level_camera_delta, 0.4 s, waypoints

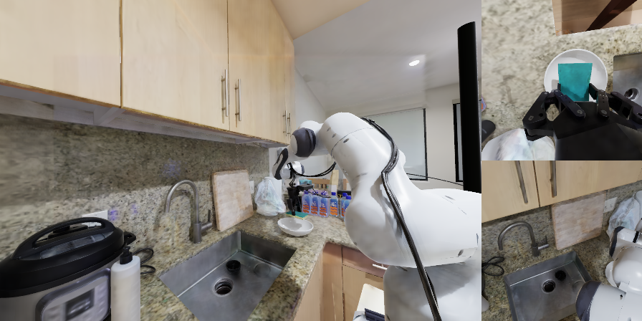R 346 328 953, 9 99 -11, -73 -1 -68, 67. Camera 590, 0 -1 100, 100 2 0

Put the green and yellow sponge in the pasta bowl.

R503548507501500500459
